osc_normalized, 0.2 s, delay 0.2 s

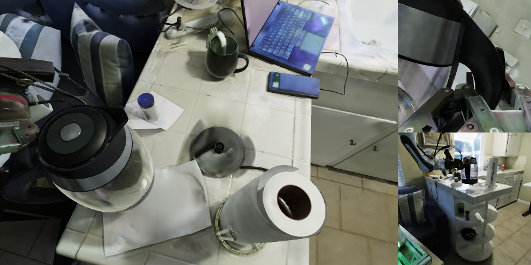R 563 -98 551, 45 -89 1, -76 -38 52, 37. Camera 834 -187 876, 2 45 -89, 100 -3 1

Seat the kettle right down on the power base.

[0.018, 0.002, 0.010, -0.001, 0.000, 0.009, 1.00]
